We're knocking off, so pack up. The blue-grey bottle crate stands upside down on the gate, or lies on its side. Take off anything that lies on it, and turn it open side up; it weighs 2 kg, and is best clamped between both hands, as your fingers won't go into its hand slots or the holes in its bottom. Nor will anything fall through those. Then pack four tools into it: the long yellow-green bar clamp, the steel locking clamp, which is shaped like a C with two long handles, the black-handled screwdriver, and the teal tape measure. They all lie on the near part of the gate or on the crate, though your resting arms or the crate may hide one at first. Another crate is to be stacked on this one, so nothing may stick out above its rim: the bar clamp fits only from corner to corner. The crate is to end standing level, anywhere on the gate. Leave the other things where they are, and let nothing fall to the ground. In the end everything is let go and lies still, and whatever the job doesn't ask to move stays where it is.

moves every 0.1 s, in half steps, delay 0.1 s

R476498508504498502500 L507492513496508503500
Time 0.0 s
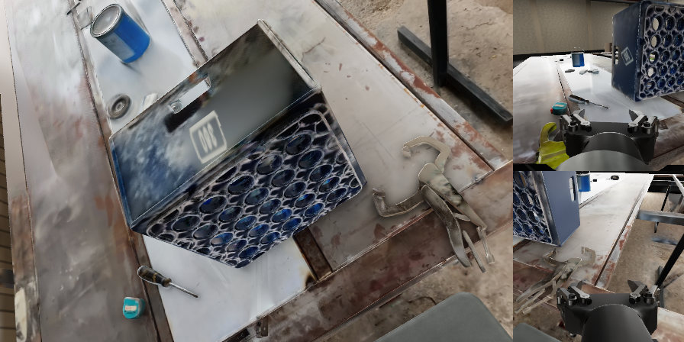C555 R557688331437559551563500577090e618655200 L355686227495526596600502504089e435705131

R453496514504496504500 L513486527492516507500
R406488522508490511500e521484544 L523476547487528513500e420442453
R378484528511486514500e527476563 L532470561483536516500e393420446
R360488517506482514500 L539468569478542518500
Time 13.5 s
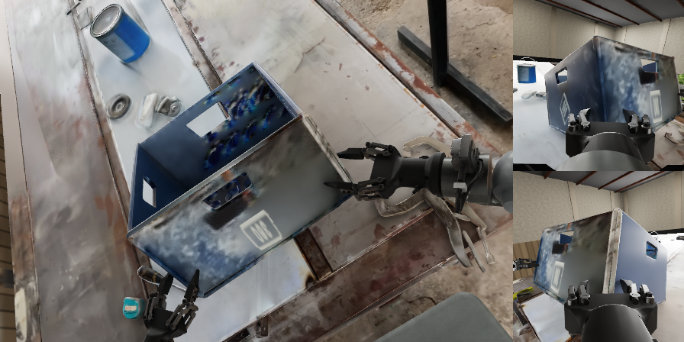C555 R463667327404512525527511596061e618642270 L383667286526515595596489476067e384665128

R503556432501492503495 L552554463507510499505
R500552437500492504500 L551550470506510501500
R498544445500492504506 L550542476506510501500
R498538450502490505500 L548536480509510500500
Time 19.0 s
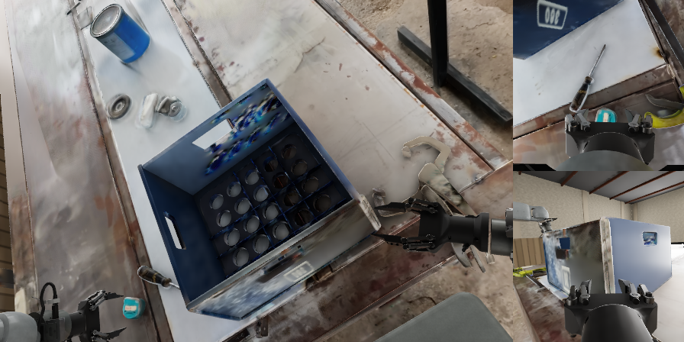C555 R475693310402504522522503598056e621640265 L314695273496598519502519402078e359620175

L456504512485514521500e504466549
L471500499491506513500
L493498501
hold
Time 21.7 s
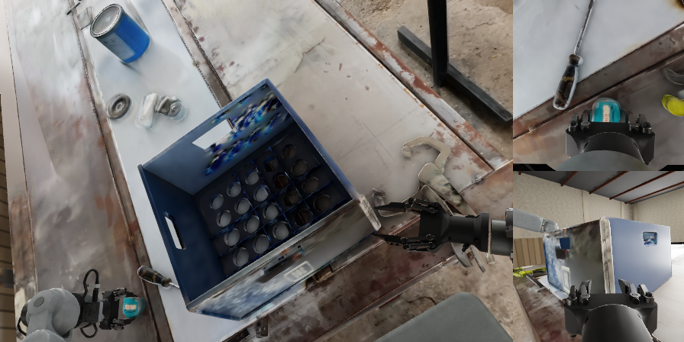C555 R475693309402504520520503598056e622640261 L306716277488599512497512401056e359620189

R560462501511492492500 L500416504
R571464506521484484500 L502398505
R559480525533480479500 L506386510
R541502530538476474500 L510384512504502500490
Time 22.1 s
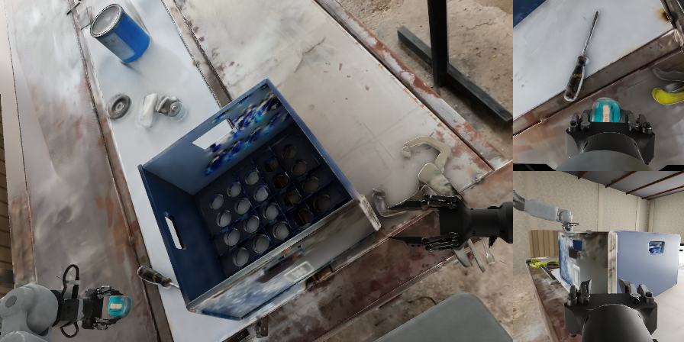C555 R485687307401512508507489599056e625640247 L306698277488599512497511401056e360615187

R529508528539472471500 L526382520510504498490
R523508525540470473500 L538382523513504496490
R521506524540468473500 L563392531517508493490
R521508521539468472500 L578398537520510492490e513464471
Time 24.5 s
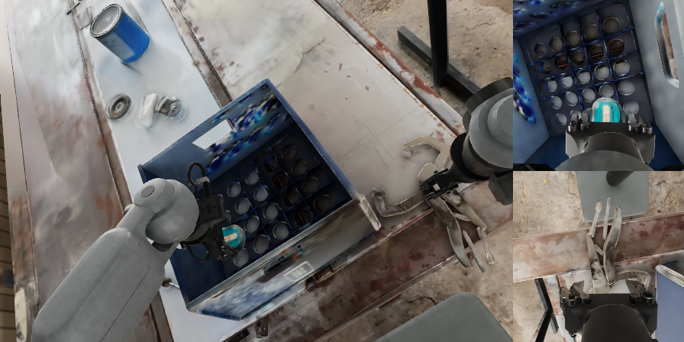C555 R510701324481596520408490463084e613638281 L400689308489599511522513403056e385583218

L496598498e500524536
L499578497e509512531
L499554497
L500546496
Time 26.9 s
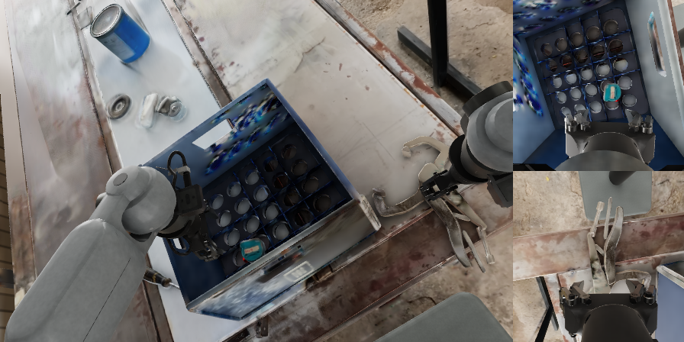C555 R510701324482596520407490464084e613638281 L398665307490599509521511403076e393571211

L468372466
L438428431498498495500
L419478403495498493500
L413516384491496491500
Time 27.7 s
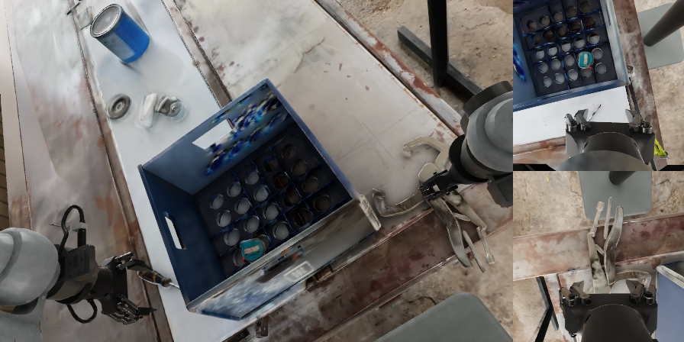C555 R510701324482596520407490464084e613638281 L370654271498600502525503403076e387572178

L421540389503476490500
L430546398508462488500e497532403
L440550410513450488500e509528406
L454548427516446490500
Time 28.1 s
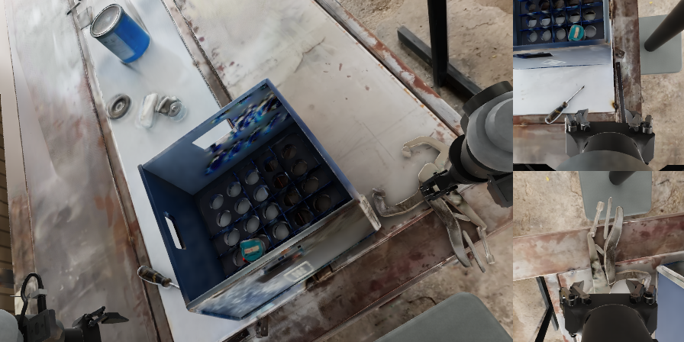C555 R510701324482596520407490464084e613638281 L354663251504600508550505413076e383581159

L471548447518446491500
L477546457518446491506
L479546458518446491506e520532429
L477546457520446492505e529524434
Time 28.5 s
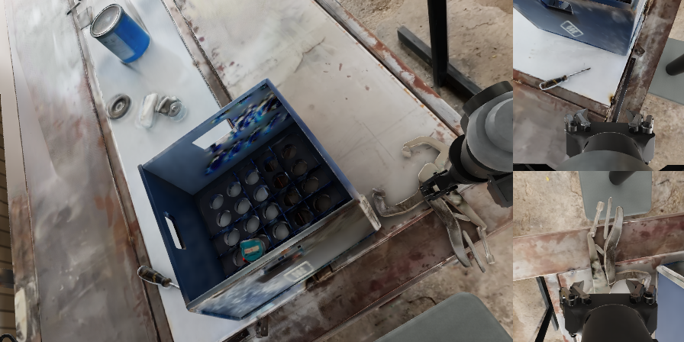C555 R510701324482596520407490464084e613638281 L347672242503597524580512441081e385589143

L476546454520446492500
L478546455518446491500
L479546456519446489500e539508454
L479546458518448491500e544494462
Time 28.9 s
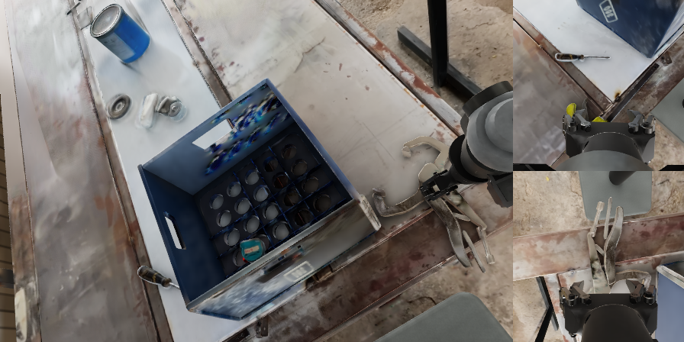C555 R510701324482596520407490464084e613638281 L341681233497592538597512479082e391594130

L473548451517446493500
L479548453518446491505
L479546453518446491505e536492478
L479544456518448491505e535474493
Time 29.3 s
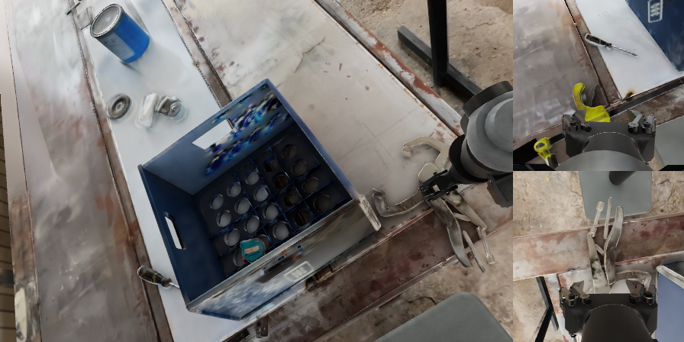C555 R510701324482596520407490464084e613638281 L335690224484587548598507519086e399596123

L479546453513450491500
L486538466511464492500
L491524478509474496500e510476512
L495512488505486498500e507470517
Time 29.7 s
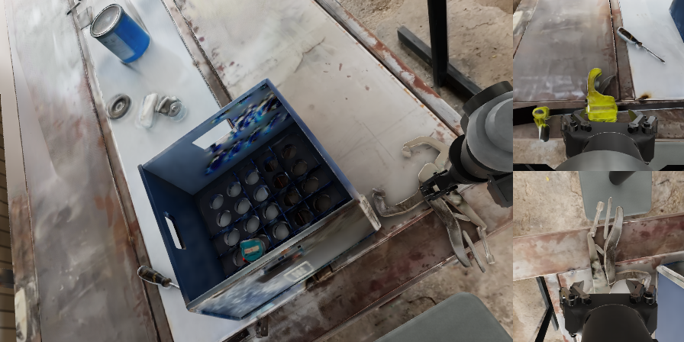C555 R510701324482596520407490464084e613638281 L331696217474583550589500546088e403593122

L501508489
hold
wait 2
R500524496500494500500 L491518509
R498548490500488500500 L480532517
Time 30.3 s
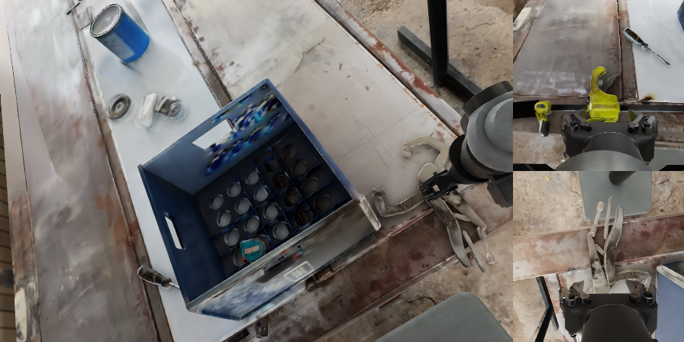C555 R509701325481596521408490462084e613638281 L331698216474583549588499548088e401591125

R500568487496490500500 L471548526e444514532
R498570490496494500500 L463552529e438518538
R497562496 L473548527
R496552498 L480536521
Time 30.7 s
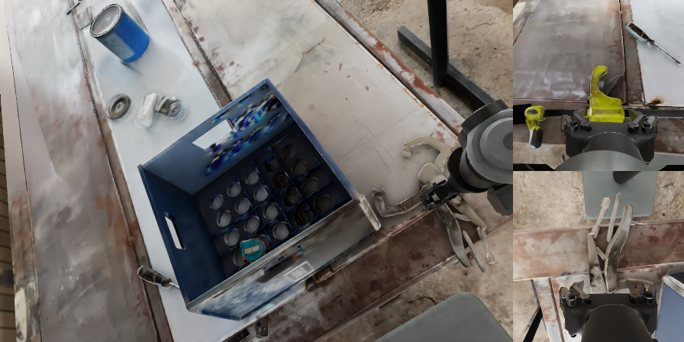C555 R508713324479596520410490457084e613639280 L326709222474583549588499548088e392595129

R498532499 L485524517
R502514496 L487520513
R501504498 L487516512e480506517
R501504498 L489518513e482504518
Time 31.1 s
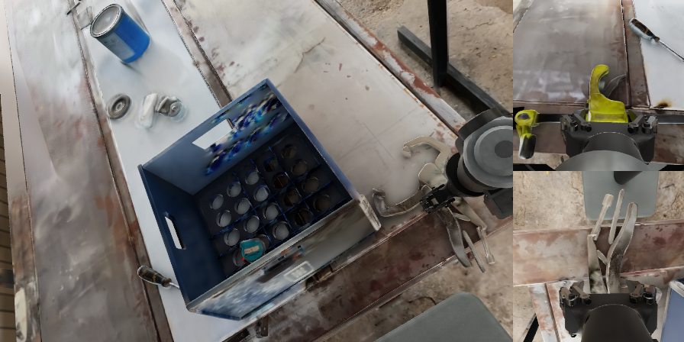C555 R508716324480596519410490457084e612639281 L324713224474583549588499548088e387599131

R501504498498502499460 L492510507499500502460
R501504498498502499460 L496502504500502500460
R501502498498500499460 L498502499500502500460
R501502498498500499460 L498502499500500500460
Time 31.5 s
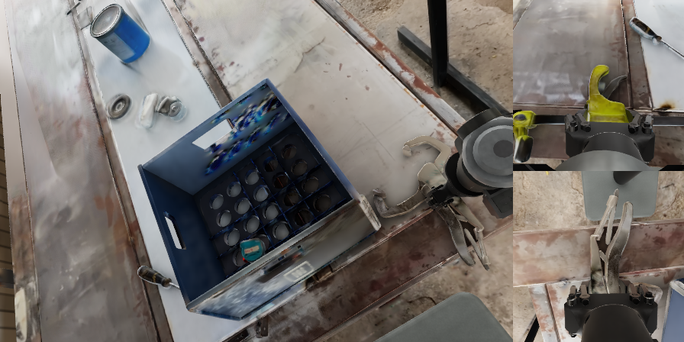C555 R508717324480596519410490457047e612638282 L323714225474583549588500547077e385599133

R501502498500500500460 L498502499500500500460
R501502498500500500465 L498502499500500500460
R501500498500500500473
R501500498500500500473
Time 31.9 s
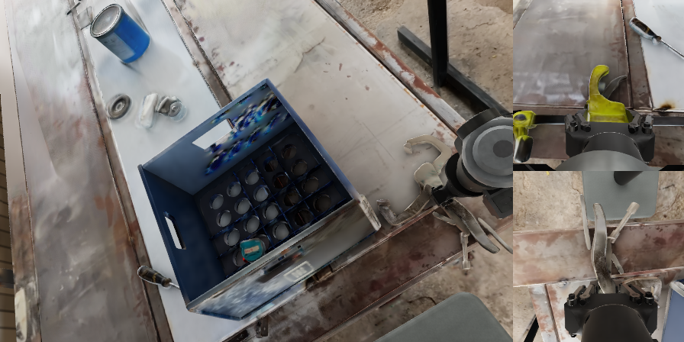C555 R508717324480596519410490457028e612638282 L323714225474583550588500547077e386598133

R501500498500500500473
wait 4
L500476500
L502452501
L511408519503506504490
L521376542508512506490
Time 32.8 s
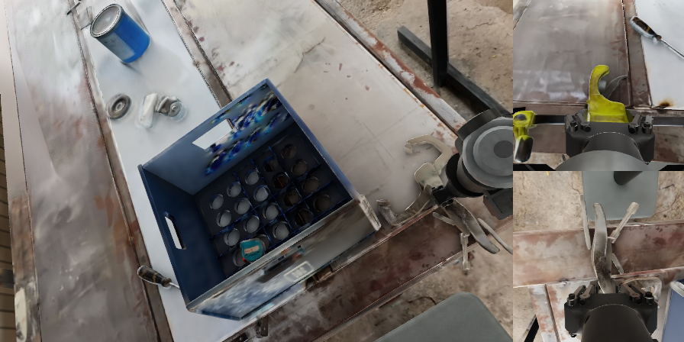C555 R508717324480596519410490457028e612638282 L324708224475584548589500546077e389594132

L542368564512522508490e555436503
L558374576513528511490e552436508
L567380581512532513490
L570380580514532512490
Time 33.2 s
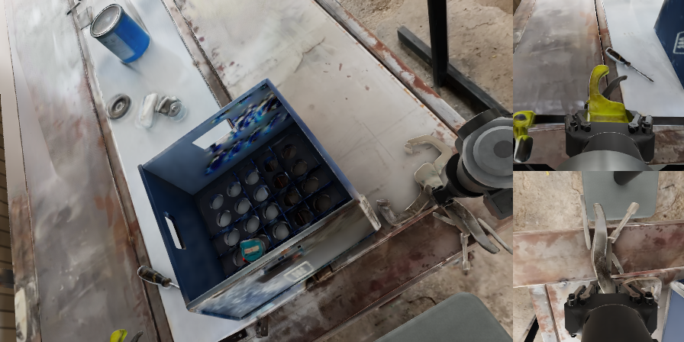C555 R508717324480596519410490457028e612638282 L335685237481579558595502530077e398585132

L566378578514532512490
L564376577513530513490e539464506
L564376577513530513490e538460514
L567378576513532513490
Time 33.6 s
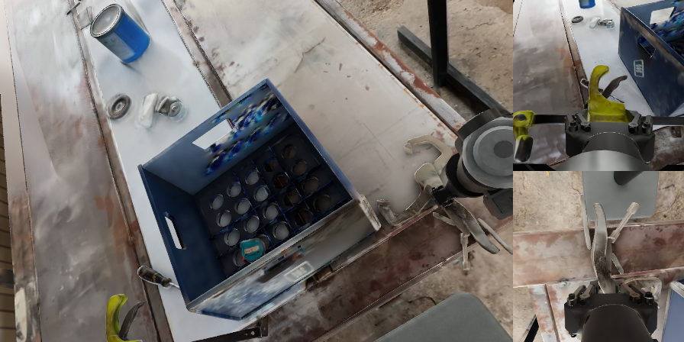C555 R508717324480596519410490457028e612638282 L348662252489573567599507509077e404580132

L567382581513532511490
L561380584512530513490
L559392592510526512490e502466541
L560402599510526512490e498458557
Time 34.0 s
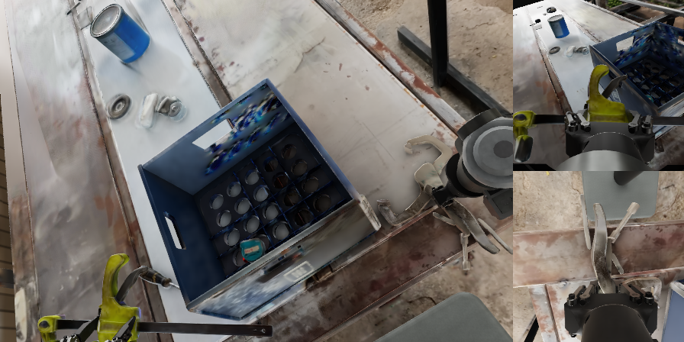C555 R508717324480596519410490457028e612638282 L361642268499568573599513490077e405576138

L559422610505524512490
L555432617504520509490
L550450624501516507490
L545460625501514507490
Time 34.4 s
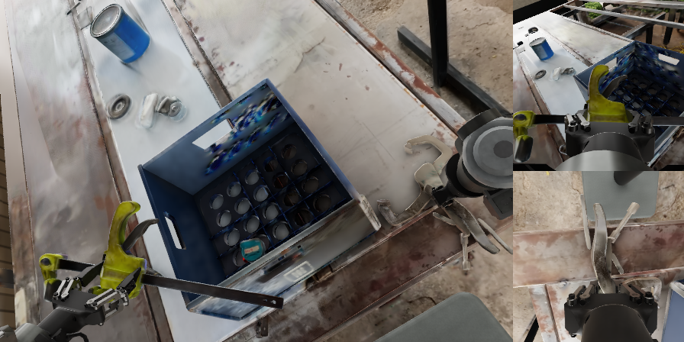C555 R508717324480596519410490457028e612638282 L372631291506568573595518476077e402568155

L541476628496510507490
L537486631496508507490
L536494630496508504490
L534498629496506504490
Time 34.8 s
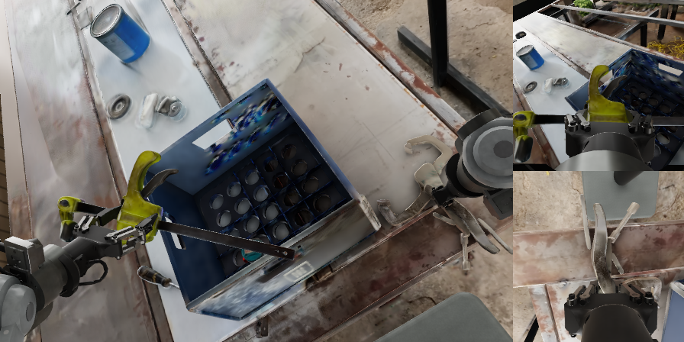C555 R508717324480596519410490457028e612638282 L379631315508571569593519469077e402562180

L534496629496504504490
L534496629496506504490
L537506617499506506490
L543516607501504512490
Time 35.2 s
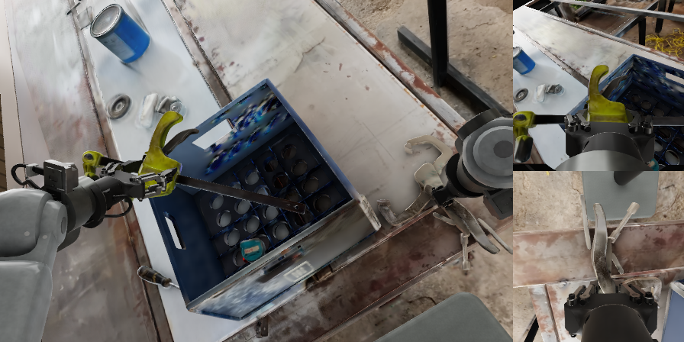C555 R508717324480596519410490457028e612638282 L385634339507575566592521466077e404562203

L551538559504504518490
L555554521509502522490e503500504
L550574494507502517490e482506491
L552582490504506509490
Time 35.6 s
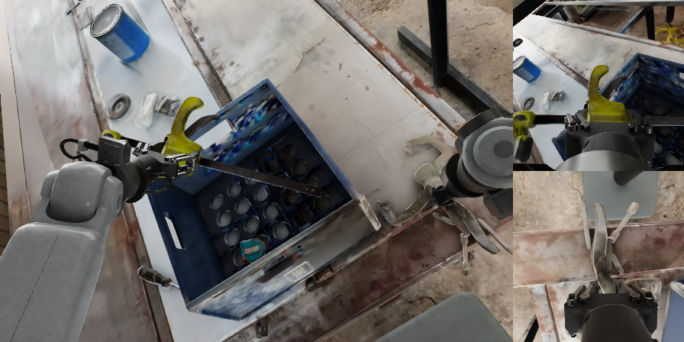C555 R508717324480596519410490457028e612638282 L392646346496573568588535467077e406563212

L542588492503504504490
L535588493
L534588495502502501490e455536522
L531586496e448544523
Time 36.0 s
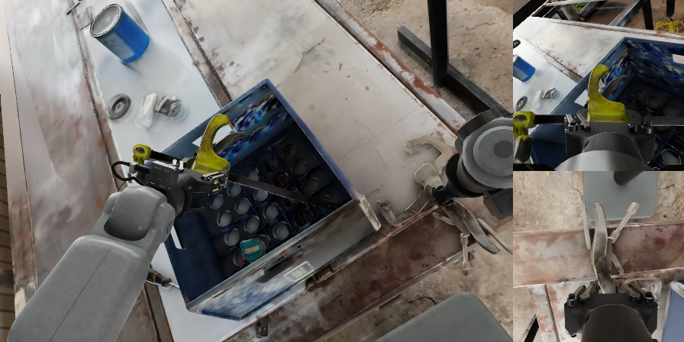C555 R508717324480596519410490457028e612638282 L396665344495572569586538467077e401568216

L530580499500502496490
L526572502499504493490
L511560505498502490490e461542521
L504556504497500487490e456546516
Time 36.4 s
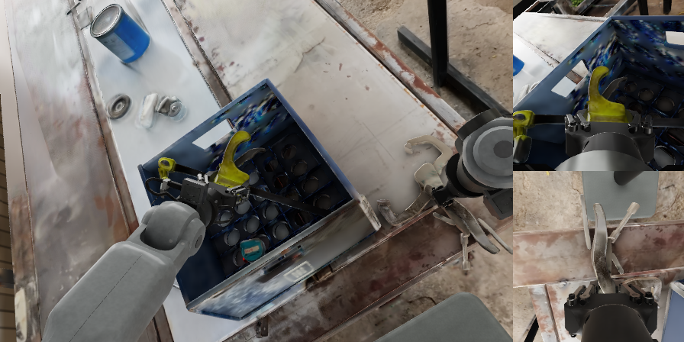C555 R508717324480596519410490457028e612638282 L399682343499574567588533465076e393576221

L500548509498500486490
L505550507496502485490
L501548507496500487490
L499546506496500487490
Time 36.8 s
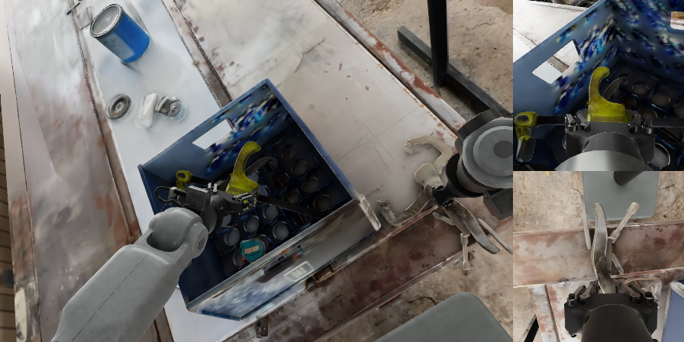C555 R508717324480596519410490457028e612638282 L399694343506576565591522465075e387584224

L499542506496498487490
L498544504494498486460
L501542503494498486460e479540512
L500500500500500500469
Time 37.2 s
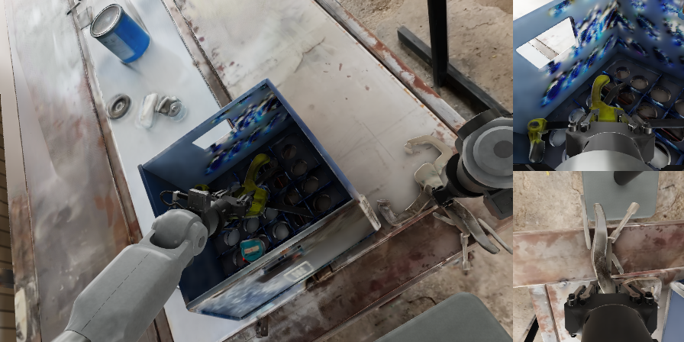C555 R508717324480596519410490457028e612638282 L397703343513578561593512466013e384590227

L500500500500500500487
L507498504
L504508500
L505496503501500498540
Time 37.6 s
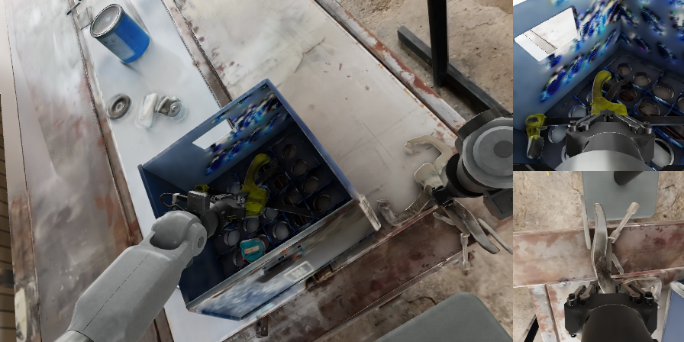C555 R508717324480596519410490457028e612638282 L397704343512578561593512466000e382592227

L507494504501500498540
L507494504500500500540
L507496504500502500540
L507496504500502500540
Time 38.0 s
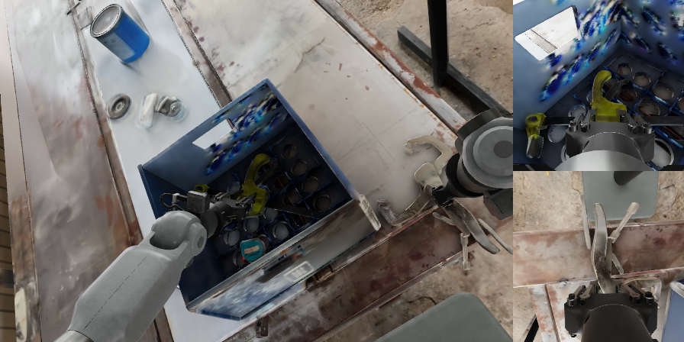C555 R508717324480596519410490457028e612638282 L397704343512578561593512466051e382592227

L504496502500500500538
L504498502500500500522
L503498499500500500510
hold
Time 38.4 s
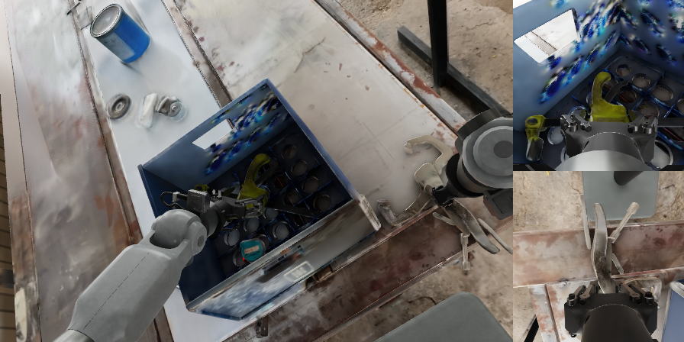C555 R508717324480596519410490457028e612638281 L397703344512578561593512466088e383592227

hold
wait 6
R496478512498508508490 L497484483
R494456521496514516490 L494468463
R489418548499520524490 L490434439
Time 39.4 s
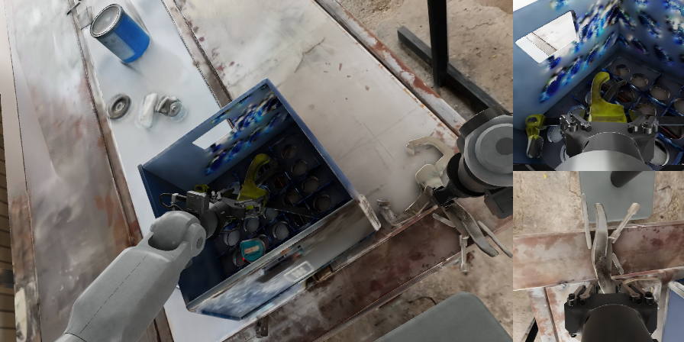C555 R508715324477596516409485461028e613639280 L397700340513578561593512466089e382588221

R483392565502524528490 L488414422
R478372580504524529490 L489394416
R473364585504524529490 L489392411e493460371
R468358587504522527490 L489390411e503466369
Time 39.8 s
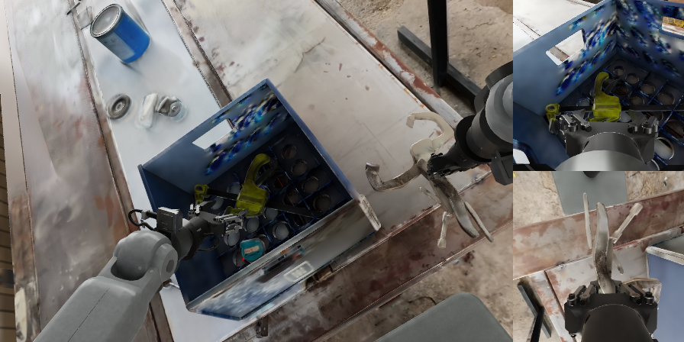C555 R505694335463591518408468477028e614639279 L394680324512578561593512466089e381580201

R464356585503520526490 L490388412
R455354580503518526490 L486388412
R448352577503518526490 L483388413502502501500
R424360558504514520490 L454406427499516511500e545470415
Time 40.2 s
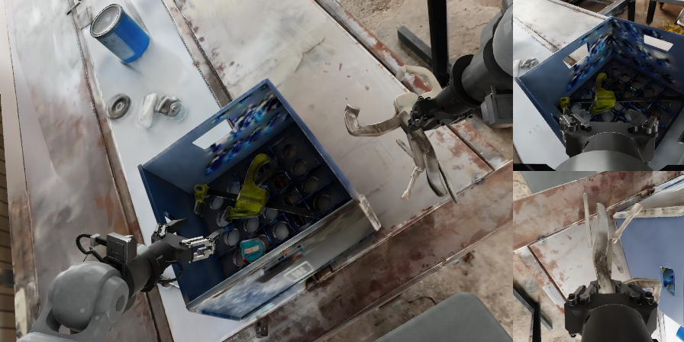C555 R498670350452585523412453491028e608635286 L392657306513578561593512465089e384574178

R406366545504510515490 L424422442496530521500e551464452
R376386516504502509490 L389448462494536530500
R363402501505498503490 L382464481495540533500
R351428477506490496490 L385488489493542532500
